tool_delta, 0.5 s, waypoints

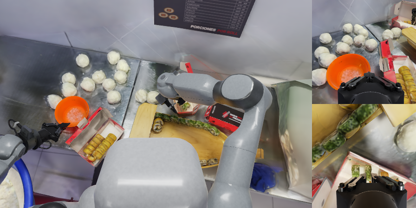R 114 1205 590, 23 95 23, -64 -3 77, 13. L -391 1107 431, 46 64 61, 80 0 -60, 0. Camera 1253, -1 90 43, 100 1 0

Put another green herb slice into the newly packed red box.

R501500510500500500499 L500500500
